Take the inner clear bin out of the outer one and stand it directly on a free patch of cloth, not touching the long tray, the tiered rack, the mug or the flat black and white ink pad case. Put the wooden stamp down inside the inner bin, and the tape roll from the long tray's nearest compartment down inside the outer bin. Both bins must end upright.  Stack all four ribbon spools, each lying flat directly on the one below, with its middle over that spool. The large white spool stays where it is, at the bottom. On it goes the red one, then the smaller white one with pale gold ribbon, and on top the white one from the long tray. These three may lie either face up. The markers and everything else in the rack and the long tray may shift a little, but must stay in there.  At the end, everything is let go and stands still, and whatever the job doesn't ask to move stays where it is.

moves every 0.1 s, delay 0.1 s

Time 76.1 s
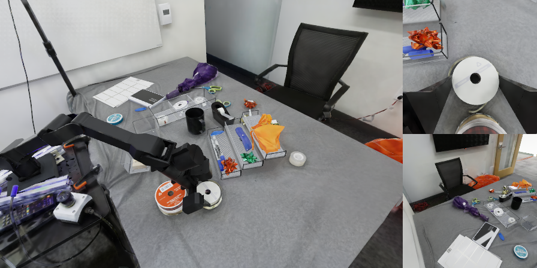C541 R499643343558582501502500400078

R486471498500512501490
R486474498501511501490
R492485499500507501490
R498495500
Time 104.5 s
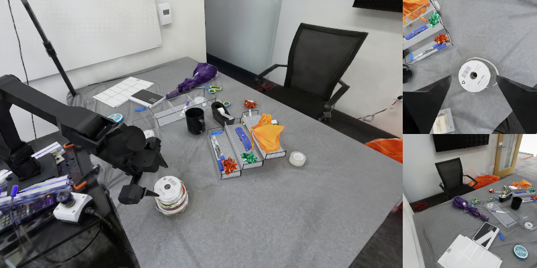C541 R466616338554584507482520404086

R496480500
R498492500
hold
hold
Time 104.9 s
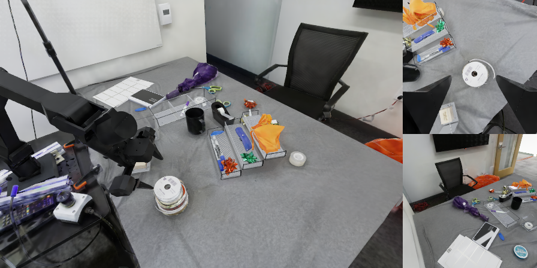C541 R465611338554584507482520404086

hold
hold
hold
hold
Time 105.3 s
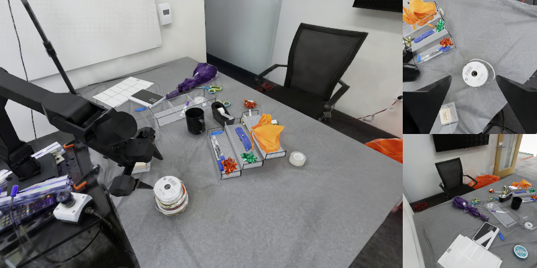C541 R465611338554584507482520404086

hold
hold
hold
hold
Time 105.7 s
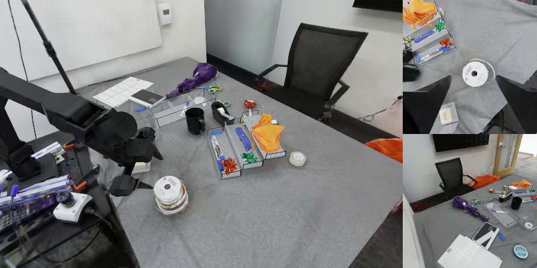C541 R465611338554584507482520404086

hold
hold
hold
hold
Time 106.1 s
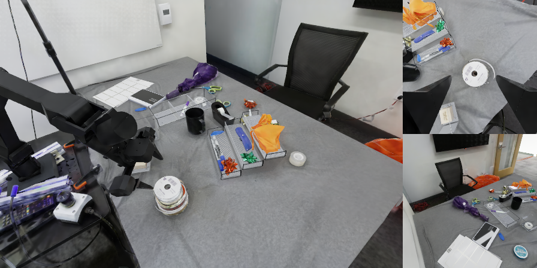C541 R465611338554584507482520404086

done
